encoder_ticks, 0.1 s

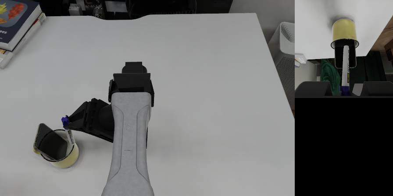R joints 1 119 108 -77 -48 95, 406 161 227, 1 74 -67, -100 5 4, 13. Camera 147 -19 771, 52 -1 -86, 0 -100 1
2057,3404,3274,1172,1501,3132,13

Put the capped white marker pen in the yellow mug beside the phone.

2079,3415,3304,1171,1502,3140,0
